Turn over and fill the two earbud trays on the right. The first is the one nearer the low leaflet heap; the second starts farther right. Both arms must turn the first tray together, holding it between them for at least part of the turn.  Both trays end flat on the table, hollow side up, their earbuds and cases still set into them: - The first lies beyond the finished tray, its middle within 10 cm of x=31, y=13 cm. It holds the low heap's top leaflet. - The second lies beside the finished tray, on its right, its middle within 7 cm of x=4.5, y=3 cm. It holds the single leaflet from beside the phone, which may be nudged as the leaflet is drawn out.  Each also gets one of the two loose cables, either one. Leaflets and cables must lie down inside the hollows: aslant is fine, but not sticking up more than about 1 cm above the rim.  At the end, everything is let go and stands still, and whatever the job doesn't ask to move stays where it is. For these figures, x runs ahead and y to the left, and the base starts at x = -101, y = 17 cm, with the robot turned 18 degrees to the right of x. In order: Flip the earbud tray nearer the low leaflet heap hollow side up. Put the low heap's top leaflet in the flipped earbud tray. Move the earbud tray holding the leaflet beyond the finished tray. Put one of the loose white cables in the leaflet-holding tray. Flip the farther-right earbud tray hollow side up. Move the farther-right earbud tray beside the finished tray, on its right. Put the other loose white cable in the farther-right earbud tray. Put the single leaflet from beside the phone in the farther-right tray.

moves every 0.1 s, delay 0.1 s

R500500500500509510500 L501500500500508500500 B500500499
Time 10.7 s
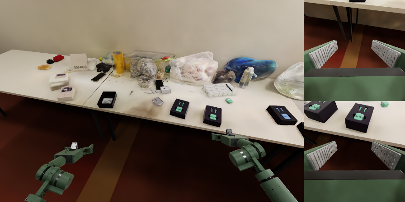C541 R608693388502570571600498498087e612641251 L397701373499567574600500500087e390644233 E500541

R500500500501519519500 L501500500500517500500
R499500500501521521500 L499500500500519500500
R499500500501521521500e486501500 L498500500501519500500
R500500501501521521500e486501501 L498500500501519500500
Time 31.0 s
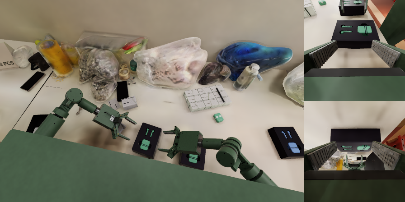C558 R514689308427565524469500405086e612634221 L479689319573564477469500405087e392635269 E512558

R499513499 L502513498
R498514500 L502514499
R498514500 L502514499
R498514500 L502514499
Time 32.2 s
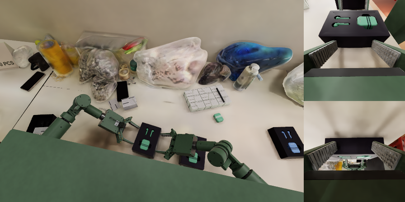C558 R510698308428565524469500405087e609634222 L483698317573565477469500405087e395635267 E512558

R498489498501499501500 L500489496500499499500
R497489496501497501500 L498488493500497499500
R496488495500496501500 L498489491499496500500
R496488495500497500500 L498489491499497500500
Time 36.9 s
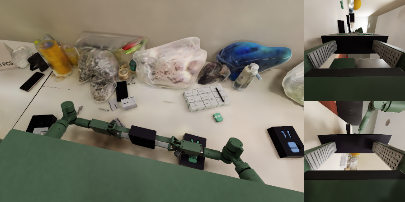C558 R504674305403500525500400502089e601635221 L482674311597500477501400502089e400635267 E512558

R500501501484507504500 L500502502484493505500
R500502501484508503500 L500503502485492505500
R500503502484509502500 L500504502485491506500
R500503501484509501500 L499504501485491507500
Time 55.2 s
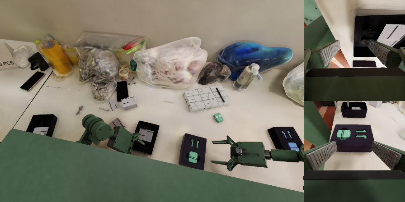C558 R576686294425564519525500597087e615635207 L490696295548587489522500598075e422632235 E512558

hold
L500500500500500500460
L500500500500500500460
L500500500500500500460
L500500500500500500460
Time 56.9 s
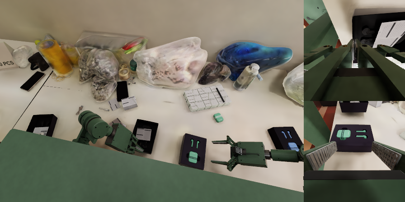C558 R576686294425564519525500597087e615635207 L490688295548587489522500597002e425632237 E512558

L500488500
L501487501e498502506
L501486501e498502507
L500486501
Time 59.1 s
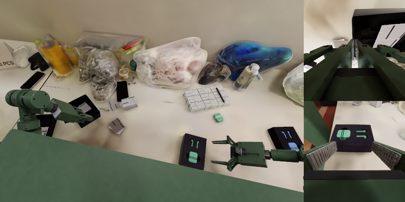C558 R576686294425564519525500597087e615635207 L419675335527593524430503571002e409636254 E512558

L490496504501497500499e498500502
hold
hold
hold
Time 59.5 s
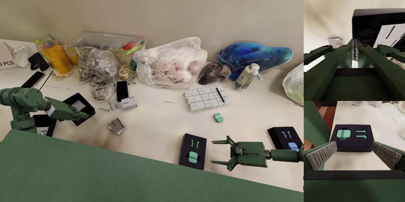C558 R576686294425564519525500597087e615635207 L415673337526593526426502567002e407636256 E512558

hold
L496502506501498500499e501500502
L485508522502493501499e501500507
L470516540503488501499e501499514
L455522551504483500499e501498520
L443527553505479499499e502497522
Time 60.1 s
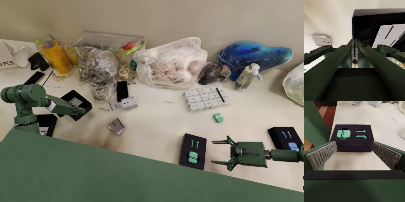C558 R576686294425564519525500597087e615635207 L405678350521592533417499556002e408636260 E512558

L437529549505478498499e503496523
L438529541505478497499e503496524
L445527531505480497499e503496521
L458522519504485497499e503496516
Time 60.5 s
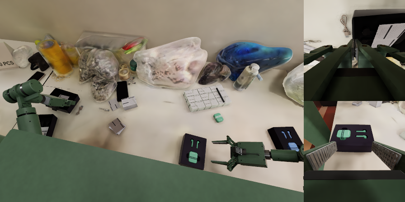C558 R576686294425564519525500597087e615635207 L378691369511588546404498526002e409634269 E512558

L476513510502491498499e501497511
L491505504500497499499e500499505
L498501501
hold
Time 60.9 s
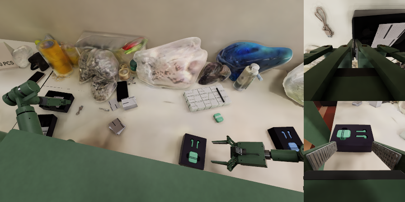C558 R576686294425564519525500597087e615635207 L369695373508587549401500516002e410633273 E512558

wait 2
L500500500500500500540
L500499500500500500540
L500493500500500500540
L500488500500500500522
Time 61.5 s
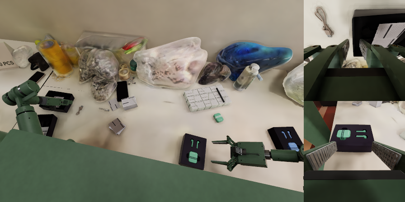C558 R576686294425564519525500597087e615635207 L369695373508587549401500516036e409633273 E512558

L500486500501500500508
L500486500
L500487500
L500492501
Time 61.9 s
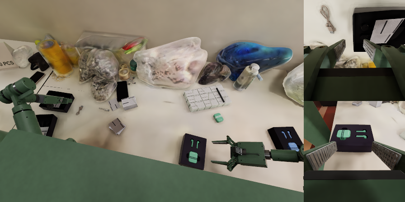C558 R576686294425564519525500597087e615635207 L370689373508587549401500516049e410633274 E512558

L500491501
L500487500e504497509
L500486500e505497510
L500486501
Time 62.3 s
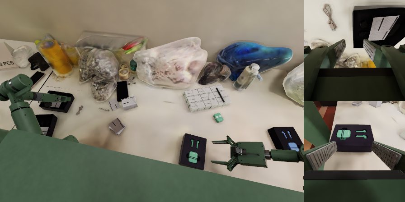C558 R576686294425564519525500597087e615635207 L370684373508587549401500516049e410632277 E512558

L500486501
L500492501
L499497500
L500500500
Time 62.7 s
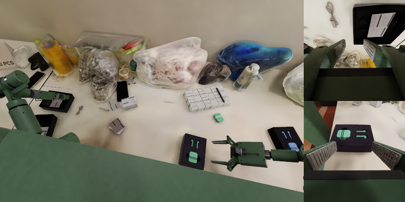C558 R576686294425564519525500597087e615635207 L370680373508587549401500516049e411631279 E512558

L500500500
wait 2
L502503499498499500500e502499504
L508509495493499500500e507496511
L516514491487499499500e513492520
L522514488484499500500e518487527
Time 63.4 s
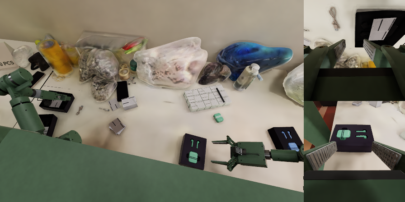C558 R576686294425564519525500597087e615635207 L372683371507590542401501515049e413630282 E512558

L526509485482500501500e523484530
L527502484480501502500e523480532
L525493486481501504500e521479530
L520486488485500504500e519480524
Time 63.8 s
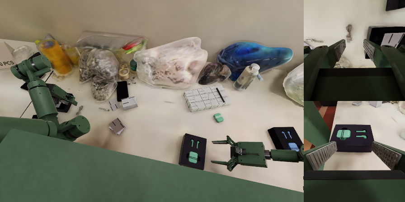C558 R576686294425564519525500597087e615635207 L382686364505599514401503514049e421623294 E512558

L514485490489500504500e515483518
L509489495493501503500e509489511
L504495499e503496505
hold
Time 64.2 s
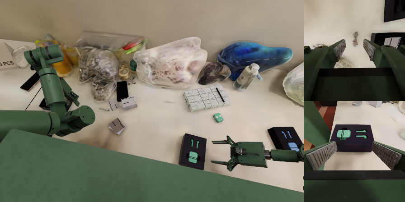C558 R576686294425564519525500597087e615635207 L388681360500600500401500514049e427617301 E512558

hold
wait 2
L498513503e497503497
L495542507500502500500e491509492
L495563505e488512488
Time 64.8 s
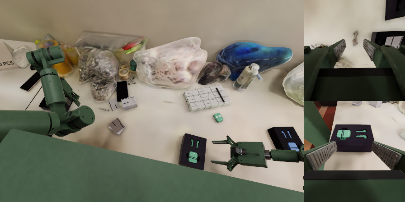C558 R576686294425564519525500597087e615635207 L387686362500600500401500515049e426618301 E512558

L497552500e490510489
L499523497e495505495
L499505498
hold
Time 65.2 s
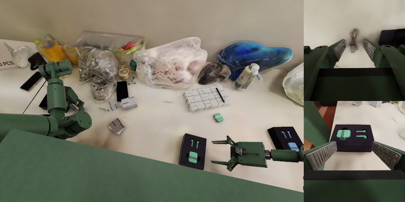C558 R576686294425564519525500597087e615635207 L386702362500600500401500516049e422621298 E512558

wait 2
L500500500500501500493
L500500500500501500493
L500500500500500500485
L500500500500500500485
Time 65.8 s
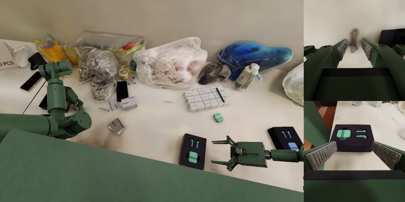C558 R576686294425564519525500597087e615635207 L386702362500600500401500517039e422621298 E512558

L500500500500500500485
L500500500500500500485
L500500500500500500487
L500500500500500500489
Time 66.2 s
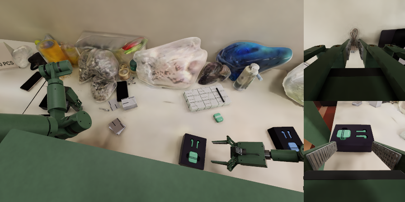C558 R576686294425564519525500597087e615635207 L386702362500600500401500516019e422621298 E512558

L500500500500500500489
L500500500500500500493
L500500500500500500493
L500494500500500500493
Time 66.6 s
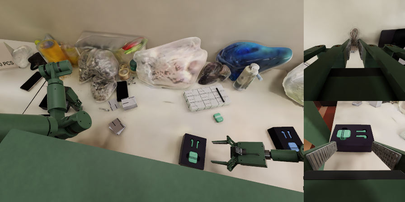C558 R576686294425564519525500597087e615635207 L386702362500600500401500516018e422621298 E512558

L500488500
L500487501
L500486501e511492507
L500491501e512491507
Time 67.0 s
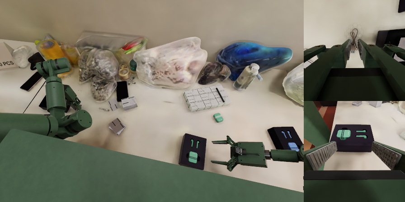C558 R576686294425564519525500597087e615635207 L386697362500600499401500516018e423620299 E512558

L502491501
L501488500
L500486501
L500486501
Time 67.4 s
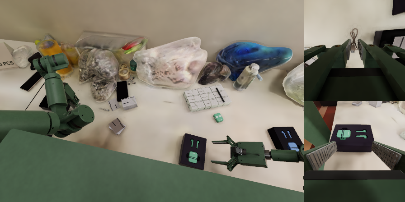C558 R576686294425564519525500597087e615635207 L386693362500600499401500516018e426617301 E512558

L500491501e507494505
L500497501e506495503
hold
hold
